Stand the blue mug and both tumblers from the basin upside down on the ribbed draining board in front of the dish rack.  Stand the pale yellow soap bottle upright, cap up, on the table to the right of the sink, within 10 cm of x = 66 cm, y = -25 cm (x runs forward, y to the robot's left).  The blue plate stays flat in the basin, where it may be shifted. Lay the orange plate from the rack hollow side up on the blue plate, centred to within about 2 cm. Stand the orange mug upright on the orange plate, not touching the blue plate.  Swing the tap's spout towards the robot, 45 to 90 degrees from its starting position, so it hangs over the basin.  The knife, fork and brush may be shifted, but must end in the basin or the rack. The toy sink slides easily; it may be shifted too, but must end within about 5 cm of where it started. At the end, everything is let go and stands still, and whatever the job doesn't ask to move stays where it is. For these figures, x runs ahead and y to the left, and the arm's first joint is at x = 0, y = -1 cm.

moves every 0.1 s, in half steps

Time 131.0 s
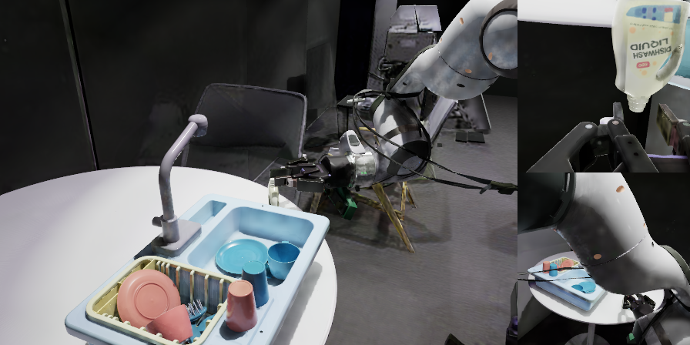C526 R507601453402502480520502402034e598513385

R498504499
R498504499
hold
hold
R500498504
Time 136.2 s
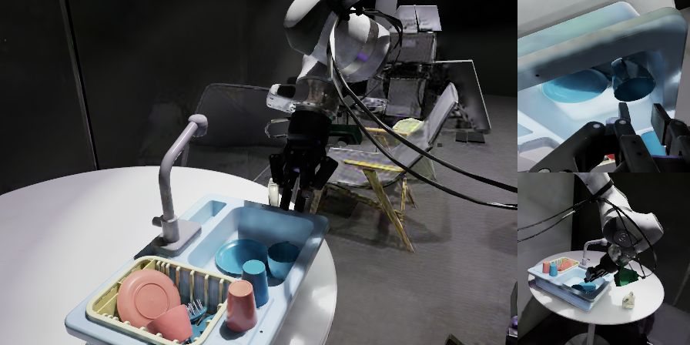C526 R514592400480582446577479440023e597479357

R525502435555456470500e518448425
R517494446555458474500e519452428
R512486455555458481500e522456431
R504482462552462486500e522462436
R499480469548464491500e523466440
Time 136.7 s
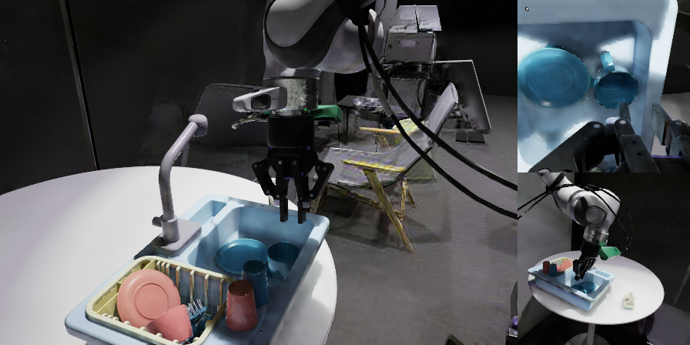C526 R514591392504596474589485457023e599472345

R496478474542468495500e521472448
R495480478534474498500e518478455
R497484483527482499500e516482465
R502490490518490499500e512488477
R508496497510496498500e508494488
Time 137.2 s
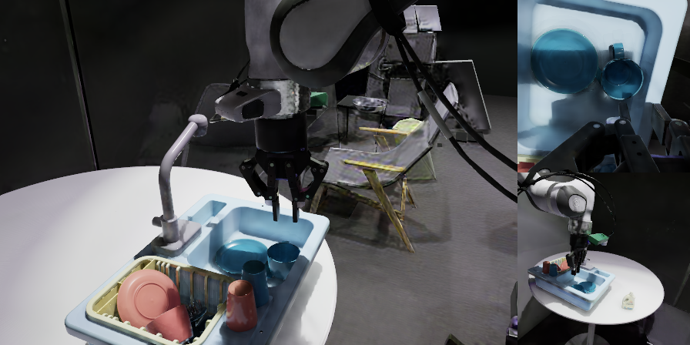C526 R511587387508600497596492473023e602468338

R510500502
R509504504
R507504503
R507504503
R505504504
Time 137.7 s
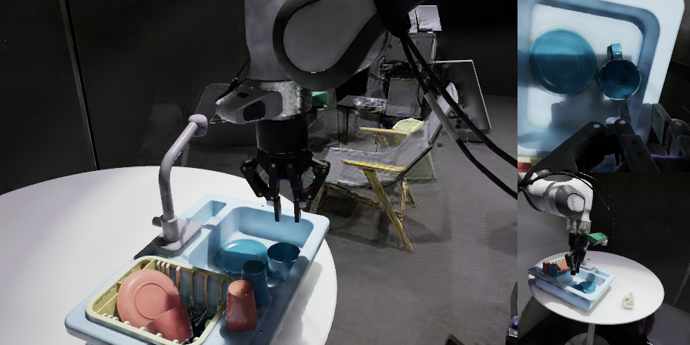C526 R512587386509600499596491474023e602468337

R505502504
R503500503
hold
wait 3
R482522511
R467546520
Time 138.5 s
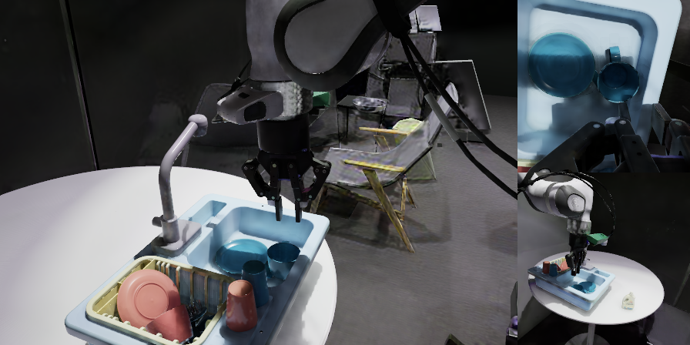C526 R512587387509600499596491473023e601468338

R455570526497500501500
R451582526
R450582524
R456566520
R464554512
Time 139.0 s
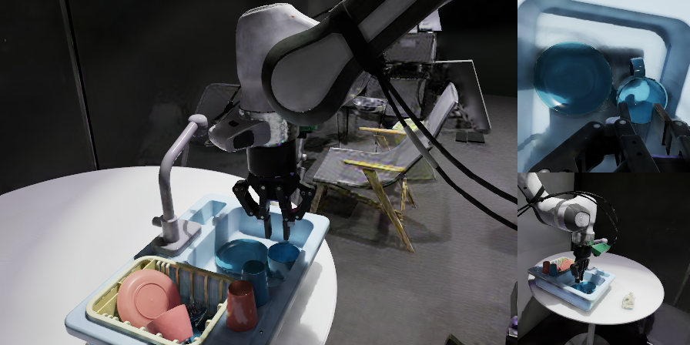C526 R508599391508600498596492473023e596473344

R471544507
R477538503
R479534502
R481530503
R484528502
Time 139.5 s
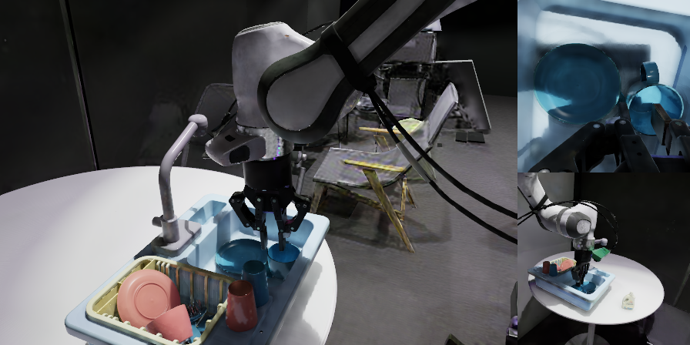C526 R506604391508600498596492473023e593476347

R484528502
R486530502
R487528501
R487522501
R487516501
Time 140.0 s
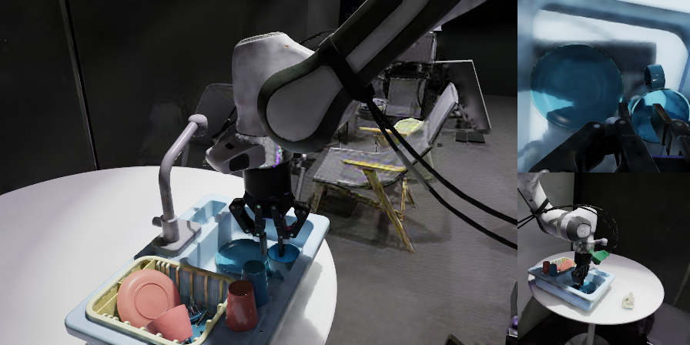C526 R506607392508600498596492473023e592477348

R487512501
R487510501
R487510501
R490508502
R495504502
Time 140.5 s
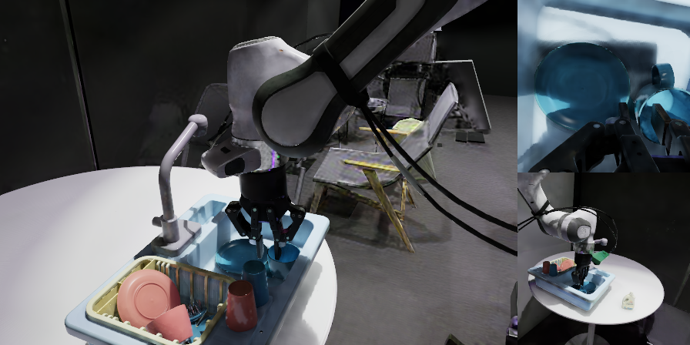C526 R504609391508600498596492473023e590478349

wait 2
R503498499
R503498497
R503498497
R503498497
R503498497
R503498497
R503498497
R503498497
R503498497498500499476
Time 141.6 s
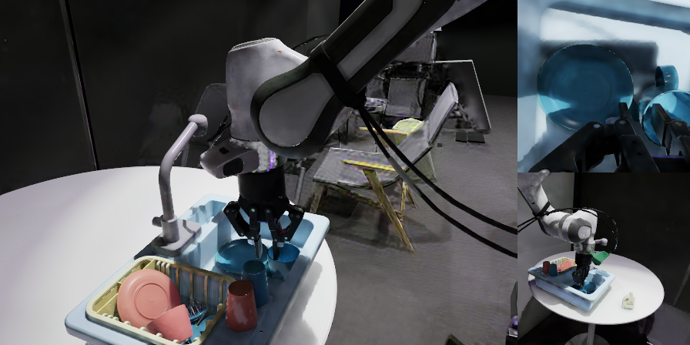C526 R504609392508600498596492473022e590479349

R503498497498500499476
R503498497498500499479
R503498499500500500488
R501498498500500500494
R501498498500500500495
R501498498500500500495
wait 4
R499492497
R495484496501500503495
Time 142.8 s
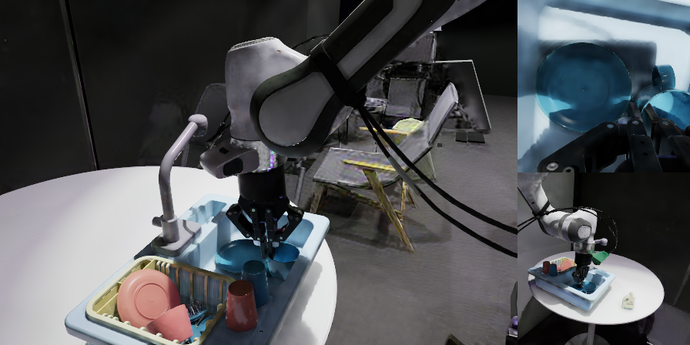C526 R504609391509600498596491473005e590479349

R489470491501498503495
R485458485503498503495
R477438474501496503495
R472422465
R465398447499496502495
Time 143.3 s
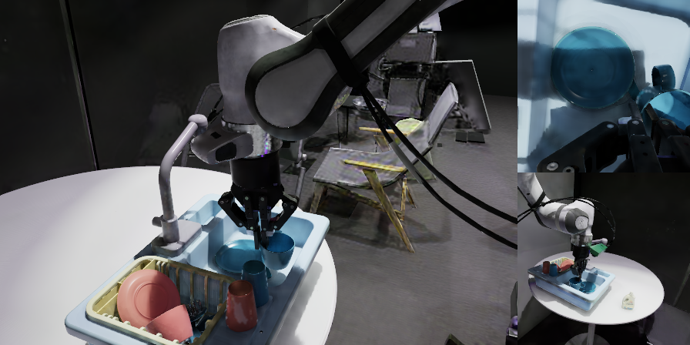C526 R501600388507600500597493476005e592476345

R459380431499496502495
R454374416498494499495
R452372406496492498495
R453398409496492498495
R453424413496494498495
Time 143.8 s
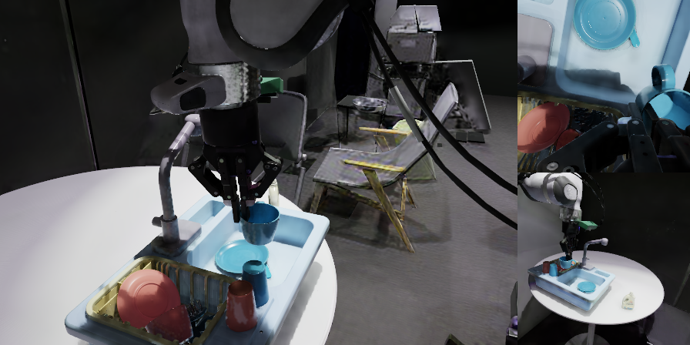C526 R494579374509600501598492481005e596471337

R456446421496496498495
R465468441494498499495
R462482439494498499495
R461492432494496499495
R454496418494496499495
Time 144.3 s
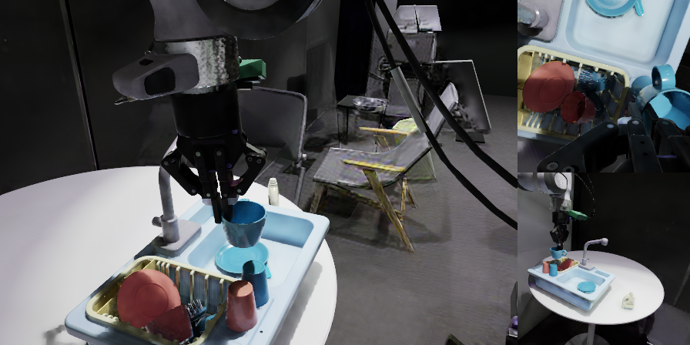C526 R488571359510599501598490485005e595470333

R457502430496496500495
R456512428496496500495
R456522428496496500495
R454530422496494500495
R457528439
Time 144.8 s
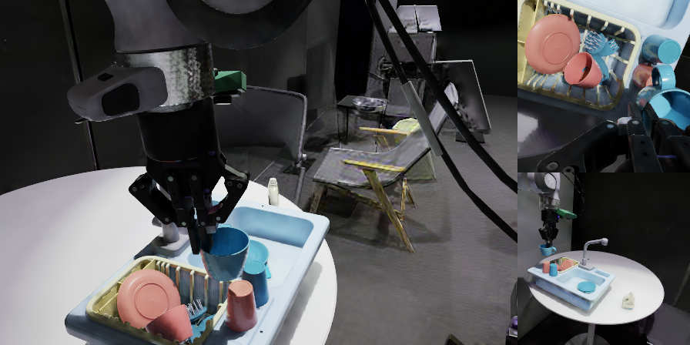C526 R483572344511599500599489489005e592472331

R464542444497494501495
R468554448499492502495
R470560454501492503495
R477566463500492504495
R486566476499492506495
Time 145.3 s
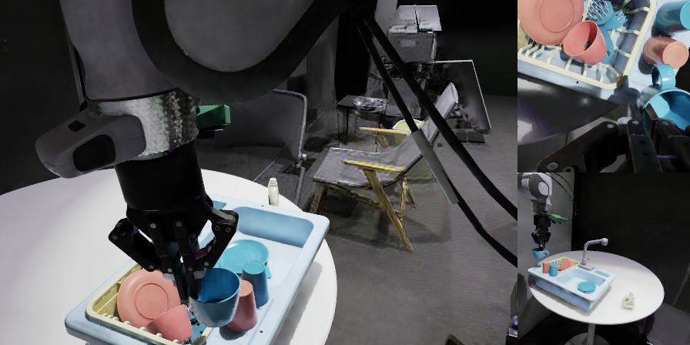C526 R482579334512599500599488494005e588474330

R492562488499492506495
R495554496501492507495
R493544497501492507495
R492538499501492507495
R492534499501492507495
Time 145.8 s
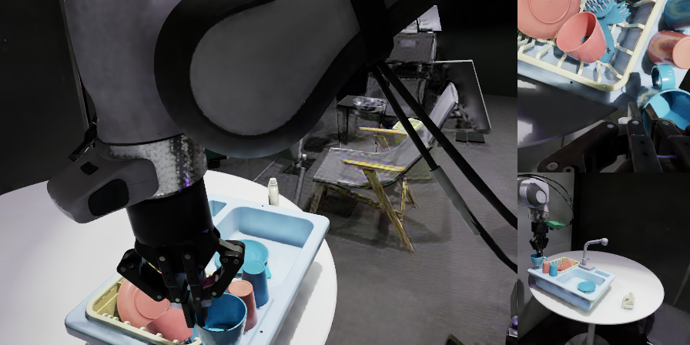C526 R483587332512599501599488496005e587474330

R493532501499490506495
R493530501499490506495
R493530501499488506495
R490528502499490506495
R489522504499490506495
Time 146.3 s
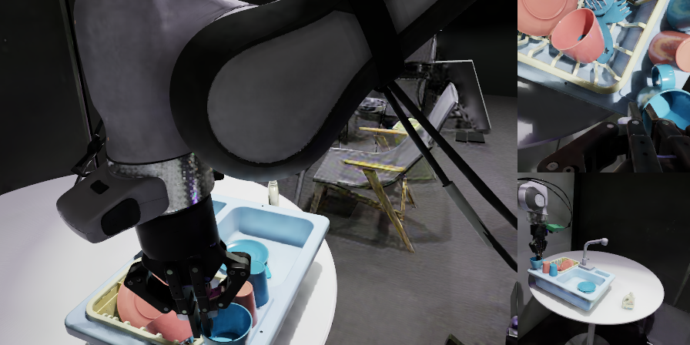C526 R485590332512599502599488499005e587474330

R488518503499492506495
R485514504499494506495
R485512504499494506495
R483512503499494506495
R483512503499494506495
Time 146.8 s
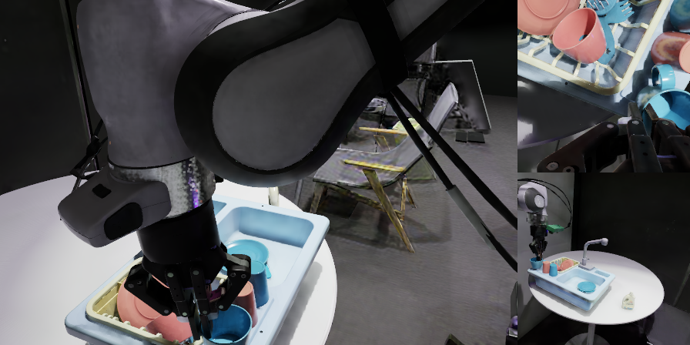C526 R484591332511599503599489501005e587474330

R488512503498496504495
R492510503
R495506502
R497502503
hold
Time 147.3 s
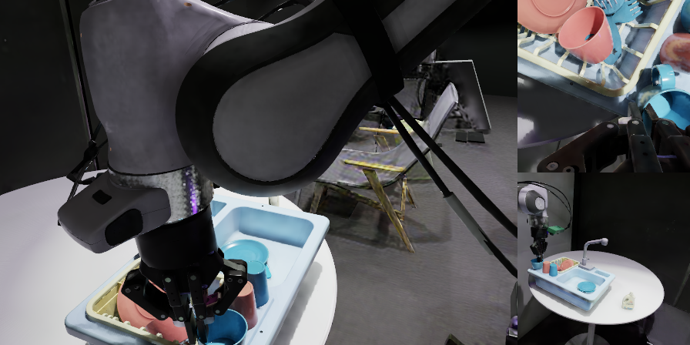C526 R483592332509600502600491503005e586475331

R499496502
R497496501
R497496501
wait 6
R503504499504500495495
R505508498509500491495
R505508498509500491517
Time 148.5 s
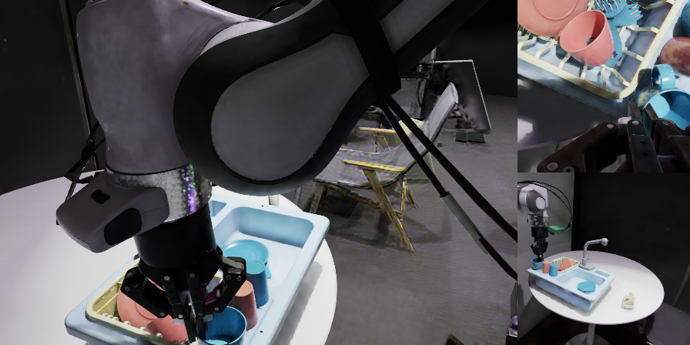C526 R483592333510599504599490504005e586475331

R502506495506502492517
R500502496504504495516
R501500498503506497508
R503500499503506497500
R503500497503504497500
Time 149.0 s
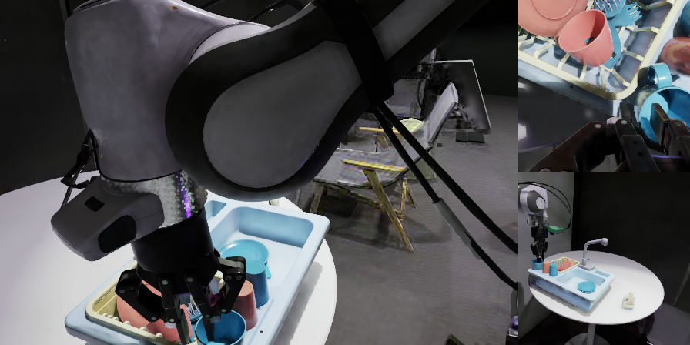C526 R483593333512599505599488503022e585476331

R502500496
hold
hold
hold
hold
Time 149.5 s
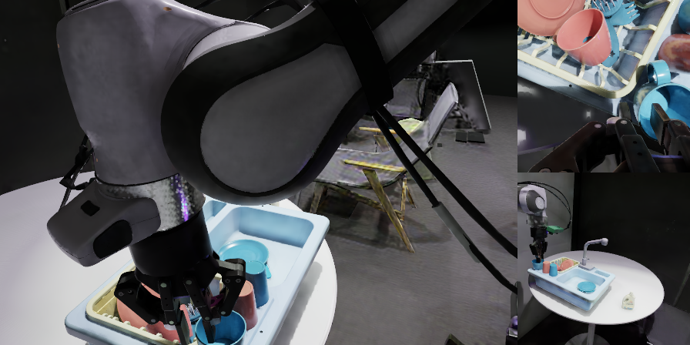C526 R483593332513599506599487502022e584476330

R502478501
R500456500
R504456495506500501500
R510462492512498503500
R517474486520496505500
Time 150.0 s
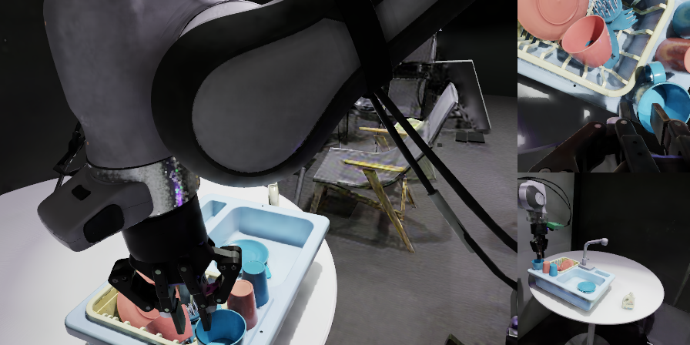C526 R482588333513599509599487502022e585476329

R523482484528494506500
R528486486537494506500
R529488489541492507500
R529488493546492510500
R531488494548492511500
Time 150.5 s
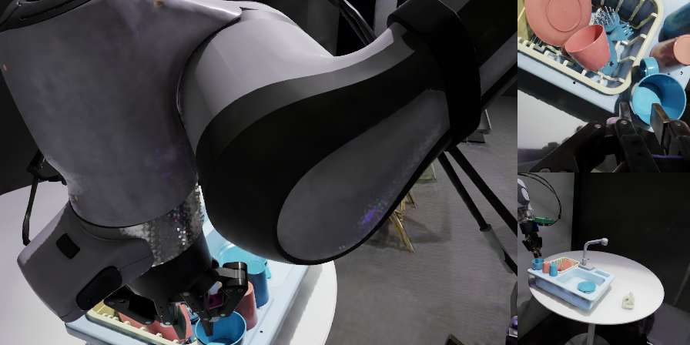C526 R483587330508594533599490503022e586474323

R530488496550492511514
R532488497550492511514
R531490499551490510522
R531490499551490510514
R529494500551490510521
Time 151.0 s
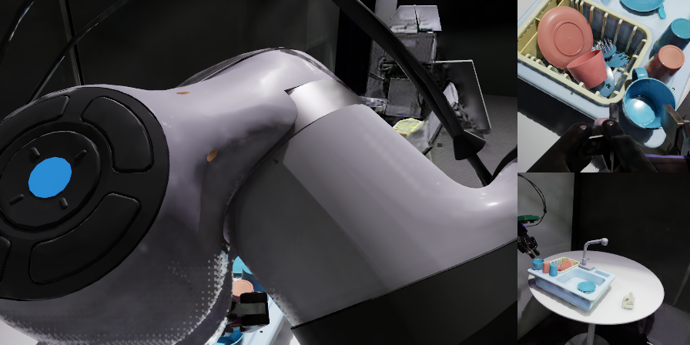C526 R486586329500578563600495506045e585474316

R528498497551490510516
R523506497551492510518
R521514498551492510510
R518520499551490510514
R518524499551490508506
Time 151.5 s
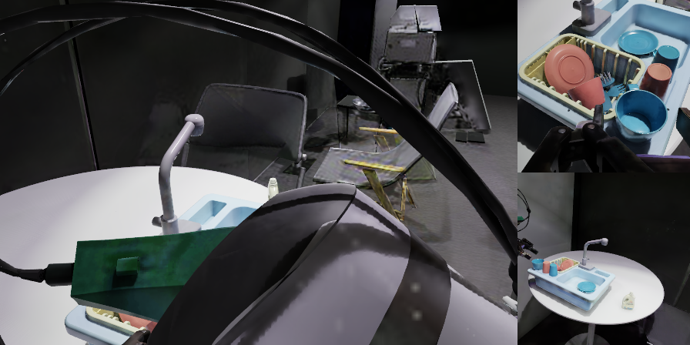C526 R488585329491551585599499511069e581478309

R518528499551490508500
R516528498551492508500
R513528499551492508500
R511528500550492507500
R509530500550492507500
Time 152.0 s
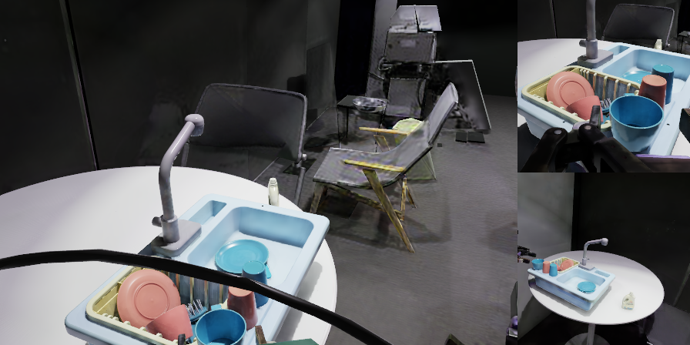C526 R490588329483519597599501517072e573487301

R509530500550492507500
R504532511535494505500
R501532518520498500500
R499526526507500499500
R498516528
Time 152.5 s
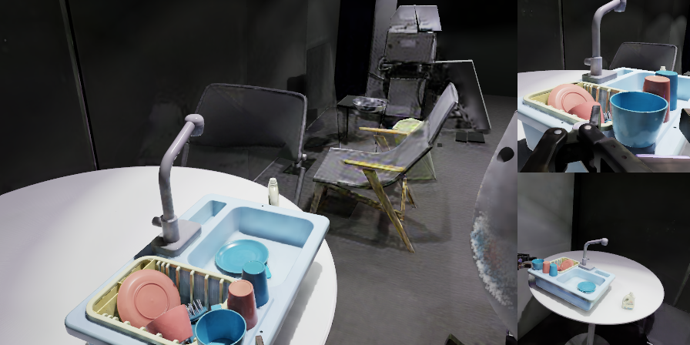C526 R490592331479499598598501521072e566497296

R501512522
R504516520
R506520520496502494500
R507524523496502494500
R507526523496502494500
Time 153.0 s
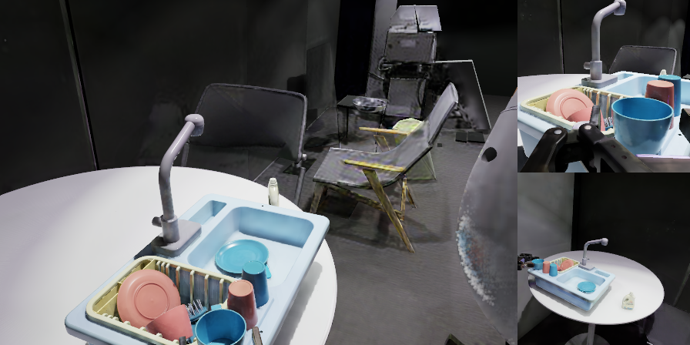C526 R489591333480497598598502520072e566498296

R507526519495500496500
R507524514494500495500
R506522511494500495500
R507522510494502495500
R508522510494502495500
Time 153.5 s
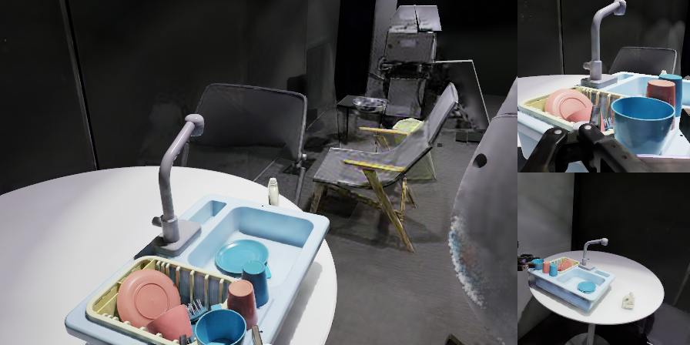C526 R489592334480496598598502520072e565498297

R507520510494502495500
R506516505494500495500
R505510502
R507504499
R505498498
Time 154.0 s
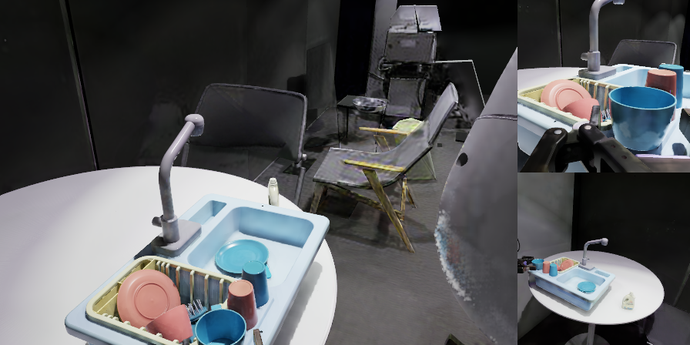C526 R489595336480500598598500520072e565498298

R503496497
R503494499
R502492501
R502492501
R502492501
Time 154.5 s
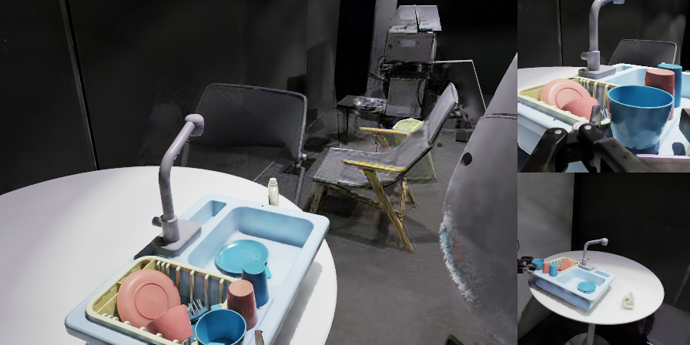C526 R490595335480500598598500520072e565498298

R500494500
hold
hold
hold
hold
hold
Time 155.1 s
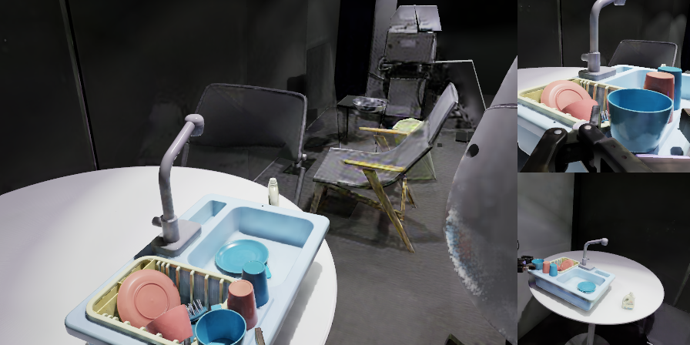C526 R490594335480500598598500520072e566497298

R499502502500502500460
R499502502500502500460
R499502502500502500460
R500502500500502500460
R500502500500502500460
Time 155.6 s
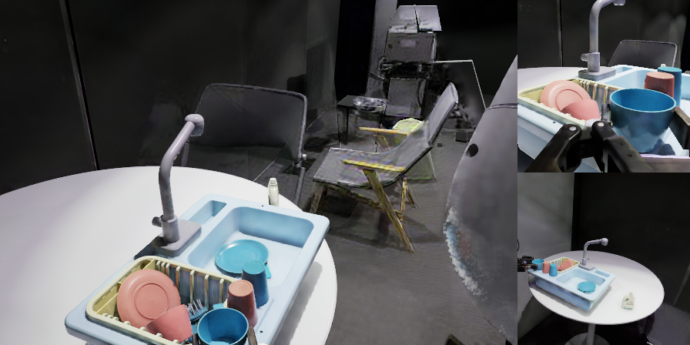C526 R490594336480500598598500520055e566497298

R500502500500502500460
R500502500500502500460
hold
hold
hold
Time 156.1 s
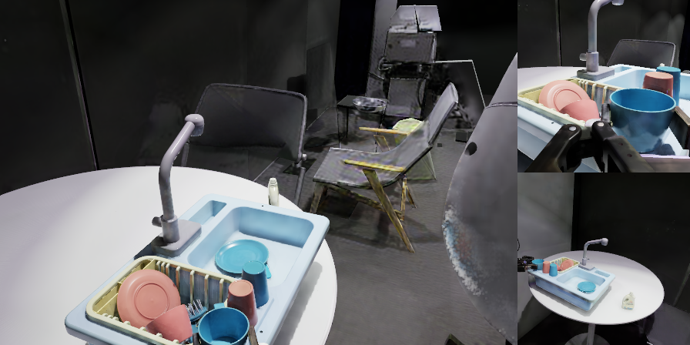C526 R490594336481500598598500519055e566497298

hold
R499480497
R500458496
R502436486
R506416476
R510430478493498545490
R514448482486498590490
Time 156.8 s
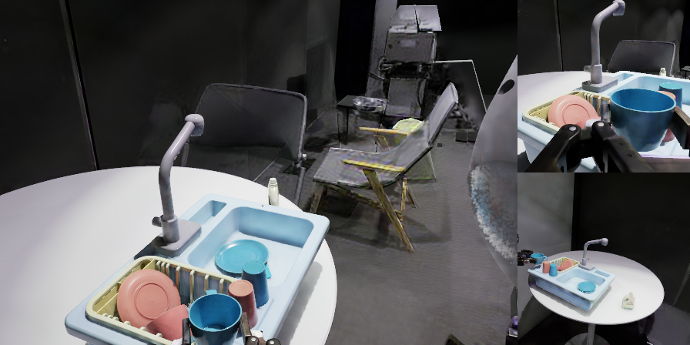C526 R488587334481502598598503519055e568494298

R519468491479498624490
R521484496475500642490
R519486497477500650490
R514484498477500654490
R512482499476500656490
